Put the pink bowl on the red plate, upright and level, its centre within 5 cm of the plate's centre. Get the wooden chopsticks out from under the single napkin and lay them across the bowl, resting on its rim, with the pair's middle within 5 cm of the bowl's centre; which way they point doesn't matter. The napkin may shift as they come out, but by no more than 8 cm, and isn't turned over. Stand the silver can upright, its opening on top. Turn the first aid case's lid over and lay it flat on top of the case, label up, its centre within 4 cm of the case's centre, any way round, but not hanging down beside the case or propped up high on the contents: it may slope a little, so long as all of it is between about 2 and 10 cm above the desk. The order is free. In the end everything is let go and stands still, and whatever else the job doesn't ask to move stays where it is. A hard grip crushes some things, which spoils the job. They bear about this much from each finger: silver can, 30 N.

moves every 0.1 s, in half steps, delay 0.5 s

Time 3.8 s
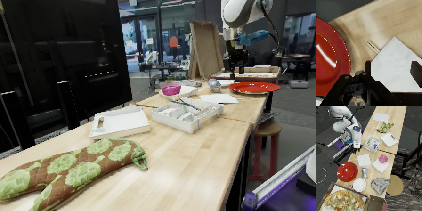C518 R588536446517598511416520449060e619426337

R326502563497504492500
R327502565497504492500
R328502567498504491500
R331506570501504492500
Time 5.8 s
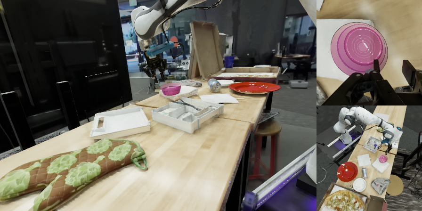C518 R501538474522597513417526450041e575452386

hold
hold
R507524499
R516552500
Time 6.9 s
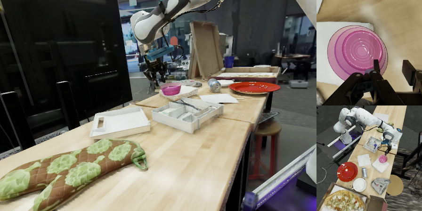C518 R502544473524596512418527450042e574453387

R504504505504498505460
R505504503504498505461
R508502501502500503472
R510498500501500502481
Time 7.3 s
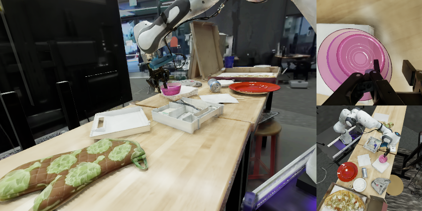C518 R504553474525596512418527450042e574455389

R508494497500500500491
R503496495
R502500496
hold
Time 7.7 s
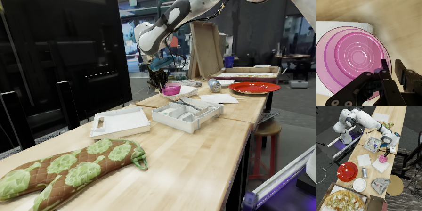C518 R504554475523596513418526450014e574455389

hold
hold
hold
R507470499
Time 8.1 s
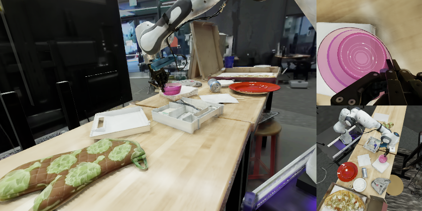C518 R505553475523596514418527450004e575454388

R516440500
R541394501
R565356495497498500496
R612368490494492499496
R650396484493486501496
R682448479492482499496
R695486476493480501496
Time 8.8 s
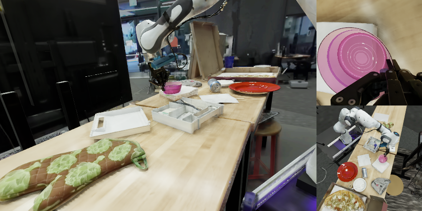C518 R506550476522596515417527451004e576452387

R693508477494480502496
R689516475495478504496
R684512475495478504496
R681508477497476505496
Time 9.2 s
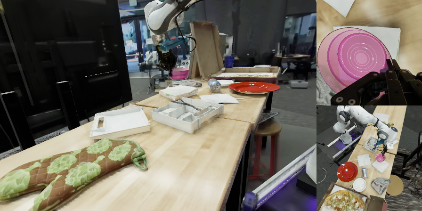C518 R520532478522596515419527448004e585443381

R678504480497476505496
R676502484497476505496
R673500486497476505496
R669500491499476506496
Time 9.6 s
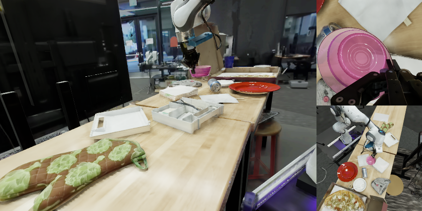C518 R551532478522597514424526441004e599433372

R667502495499476506496
R667504498499476506496
R648518500501478504496
R629532505501480504496
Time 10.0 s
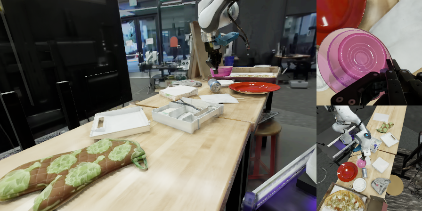C518 R581535476520597513430524433004e608429363

R587560507500484503496
R557582511501488502496
R526586517501490502496
R513584523501492502496
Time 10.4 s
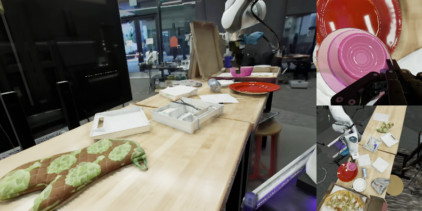C518 R609537474517598513436521426004e614427357

R505564526
R504548528
R501524527
R503508526
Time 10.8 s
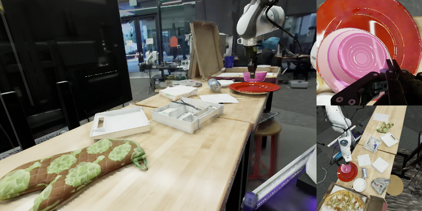C518 R625546472515598514440521423004e617427358

R503498526
R501494524
R501494524502498499526
R501494524502498499526
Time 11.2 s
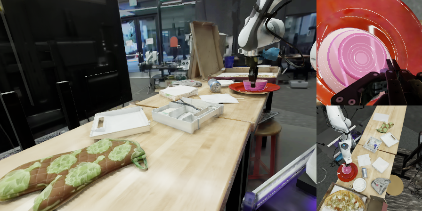C518 R626558472515598514441520422004e616429365

R501496524502498499524
R500498520500498500515
R501500514500498500505
R501502507
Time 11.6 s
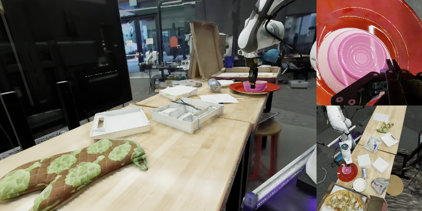C518 R626558472515598514441520422005e616429366

hold
hold
hold
hold
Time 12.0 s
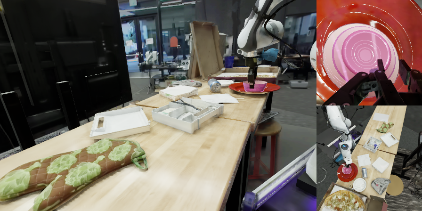C518 R626557474514598515442521421030e616429367

hold
hold
hold
hold
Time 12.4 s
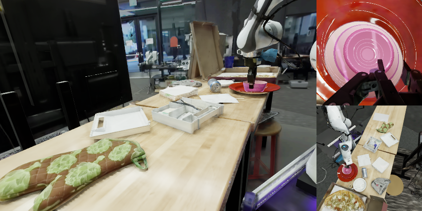C518 R626558475515598515442521421030e615430367

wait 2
R495474494
R491448489
R476410473496494501510
R461380457492488503510
R429390429488474507508
R402412404483462511500
R389468391479454512500
R390514386477450513500
R414554404480456510500
R439576426482462509500
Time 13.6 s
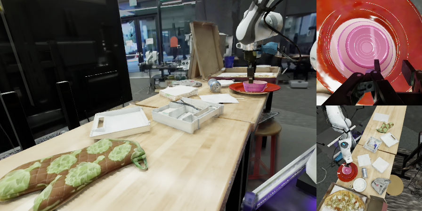C518 R623547473513598514445519419040e616428360

R463572450488472507500
R476562473492480506500
R487542490498488504500
R492526499500494503500
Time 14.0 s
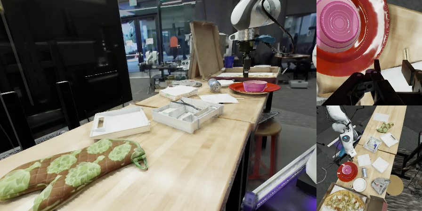C518 R607541461505600507464508407040e617426349

R494514502
R494508502
R494506502
R494506502
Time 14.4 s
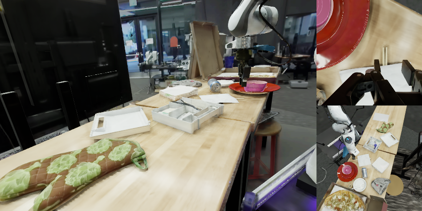C518 R601550452501600500478500403040e617426350

R496506501
R497506500
R500504500
hold
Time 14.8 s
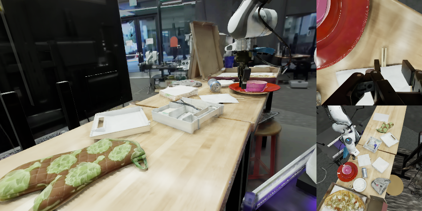C518 R601551452500600499480499402040e616426351

hold
hold
hold
R500522500500500500486
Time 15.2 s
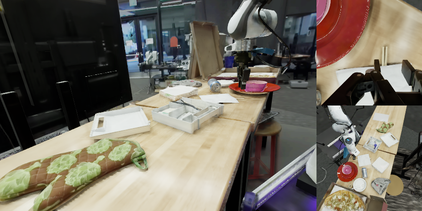C518 R600552452500600500480500402040e616426351

R501544502500500500486
R503562500499500498489
R503572500
R501560502
R501544502
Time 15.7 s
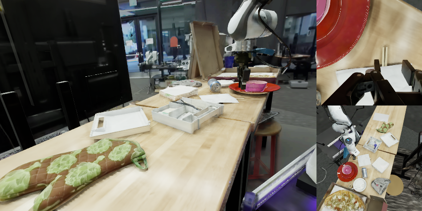C518 R601552452500600500480500402038e616426352

R500528503
R500518503
R501512502
R500512500
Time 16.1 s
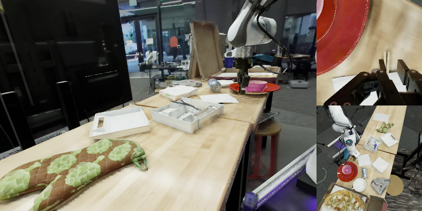C518 R601560452500600500479500402026e615427356

R500508500
R500506500
R500504500
R499504498
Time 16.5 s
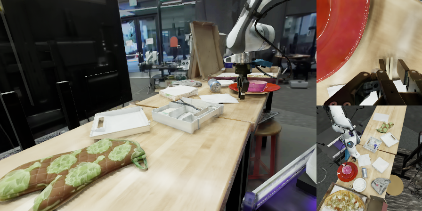C518 R601565452501600500479500402026e613428360

R499504498500498500474
R499504498500498500474
R499504498500498500477
R500500497498498501487
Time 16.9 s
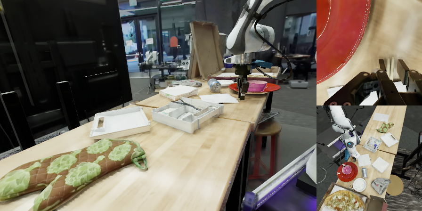C518 R601566453500600500479500402026e613428361

R500474497498498494490
R502448496496500485490
R502422496492500471490
R502398496491502459490
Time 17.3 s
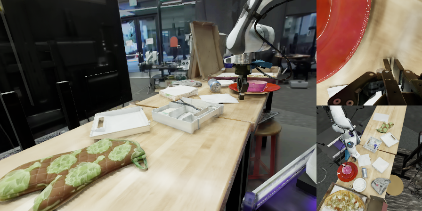C518 R601566453500600500479500402011e613428361

R503388498490502452490
R504386499492504448490
R526392497492504448490
R546398494493504449490
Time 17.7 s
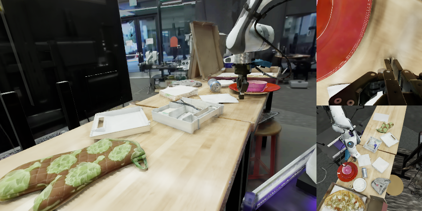C518 R601564453503600499480500402009e613428360

R575424492496506462490
R595446488499506476490
R606462483500506484490
R615470478501506489490
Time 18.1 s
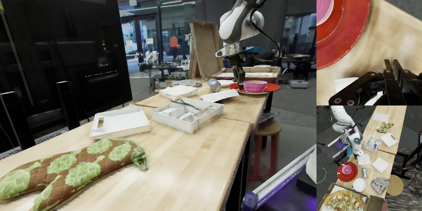C518 R600551452523597495482499402009e613427356

R619474470500502490490
R613474469501500492491
R610476469502500493490
R609476470503500495490
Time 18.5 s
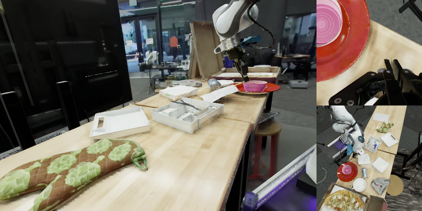C518 R607543451537592492481499402009e613426354

R604478474505498496490
R578480482505498496490
R568480482505498496490
R557478485503498495491
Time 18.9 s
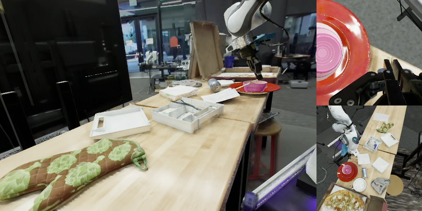C518 R622541449540591490479498402009e616426351

R557478488503498495490
R555478489503498495490
R551478490505498496490
R541480491505498496491
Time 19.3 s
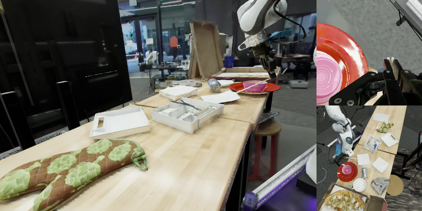C518 R635540446539591489479498402009e619426346

R537480491503498495490
R537480491503498495490
R537480491503498495490
R539478492503500495491
